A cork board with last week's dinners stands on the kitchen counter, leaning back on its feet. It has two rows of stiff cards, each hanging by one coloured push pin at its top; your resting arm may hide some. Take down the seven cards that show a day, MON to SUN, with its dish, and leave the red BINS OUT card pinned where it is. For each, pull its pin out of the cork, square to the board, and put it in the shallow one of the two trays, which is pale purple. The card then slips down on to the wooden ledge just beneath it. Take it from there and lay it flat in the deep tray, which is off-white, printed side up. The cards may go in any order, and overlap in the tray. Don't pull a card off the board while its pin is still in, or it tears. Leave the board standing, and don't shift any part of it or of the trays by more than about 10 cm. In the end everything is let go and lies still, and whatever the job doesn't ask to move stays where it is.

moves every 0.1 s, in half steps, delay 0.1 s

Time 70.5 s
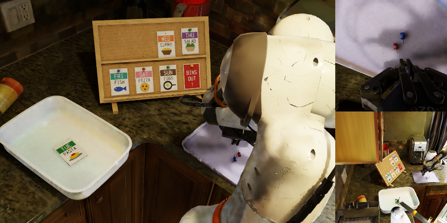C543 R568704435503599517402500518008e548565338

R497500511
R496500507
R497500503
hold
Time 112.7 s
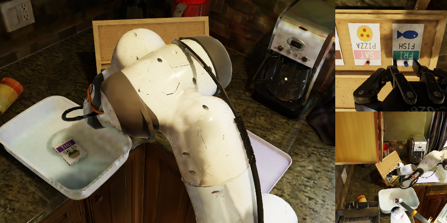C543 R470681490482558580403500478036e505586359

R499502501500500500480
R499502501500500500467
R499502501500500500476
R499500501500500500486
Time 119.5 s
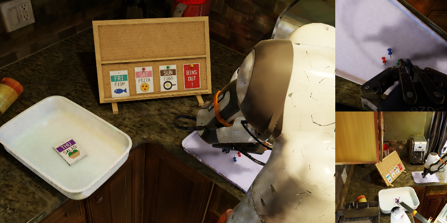C543 R559704427503598518401501513008e552564330

R497500497
R497500497
R497500497
R497500497
R497500497
R497500497
R497500497
R497498497499500501514
R497496497499500501513
R482470504499496501513
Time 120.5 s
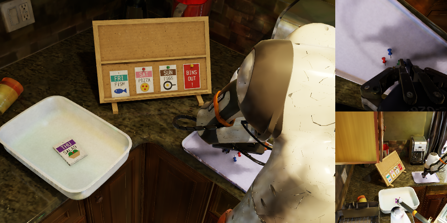C543 R559704427503598518401501513012e553564330

R467446513499492501505
R426426537499482501500
R395414557501474501500
R366420575503466500540
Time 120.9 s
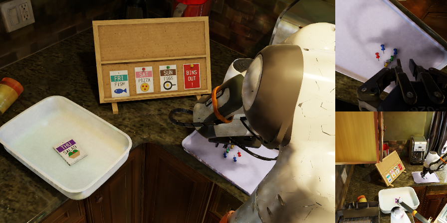C543 R555700428502599517400500510021e553564327

R349434584501462499540
R343454589514460500540
R346468595530456501540
R349484601544458504534
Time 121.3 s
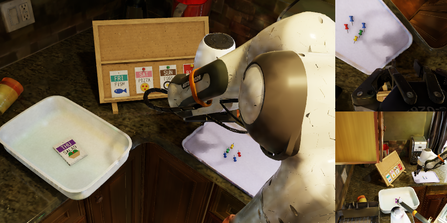C543 R530687440496597524401499489046e551564327

R350492605554462508524
R350500608557474511515
R349506609561482513506
R352514612561498510500
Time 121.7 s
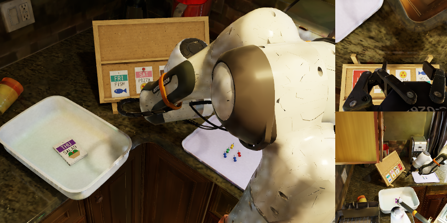C543 R505682454483586548404497472075e542565335

R352520620564510510500
R360530629554514508500
R366538634545514503500
R398544633530510499500
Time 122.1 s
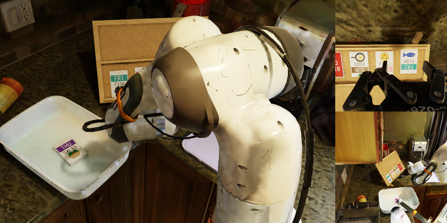C543 R483683466478568570403496474075e523572348

R424544630520506497500
R453538612513504496500
R475532593511504497500
R489522565508504497500
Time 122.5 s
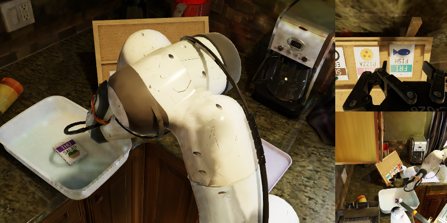C543 R471688479480563575403498476075e508583357

R494514542506502497500
R496506527
R497502520
R497502517
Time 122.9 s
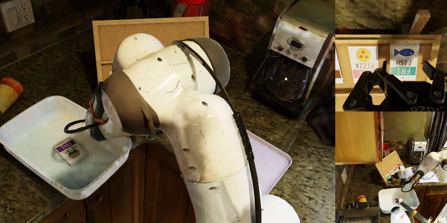C543 R470691485481561577403499477075e505588361

R499504516
R501504513
R503506511
R501504507
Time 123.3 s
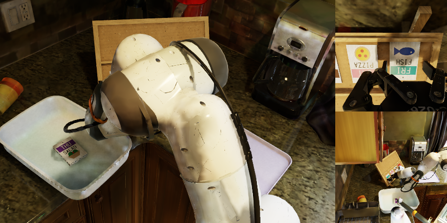C543 R470691487481561577403499477075e505589362

hold
hold
R500496497
R500496497
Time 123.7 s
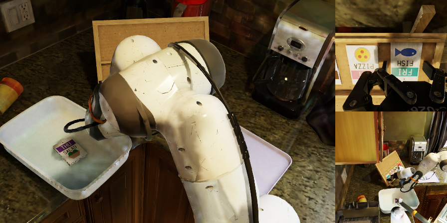C543 R470692488482560578403499478075e504590362

R500496497
R500496497
R500496497
R500496497
R501498496
R501498496
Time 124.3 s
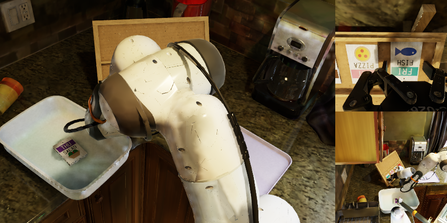C543 R470691488482560578403500477075e504590362

R501498496
R501498496
R501500496
R501500496
R501500496
R501500496
R501500496500500500495
R501500496500500500495
R501500496
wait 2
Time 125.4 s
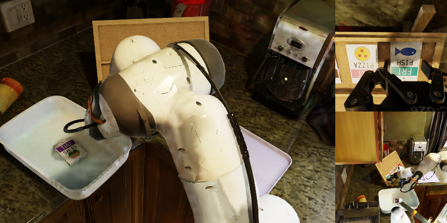C543 R470691487482560578403500477070e504590362

hold
hold
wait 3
R500500500500500500495
R500500500500500500495
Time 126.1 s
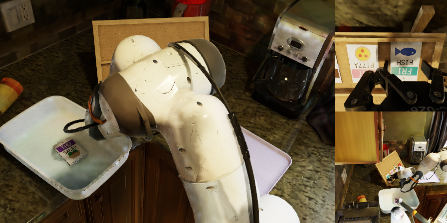C543 R470691487482560578403500477069e504590362

R500500503500500500489
R500500503500500500494
R499500501500500500460
R499500501500500500460
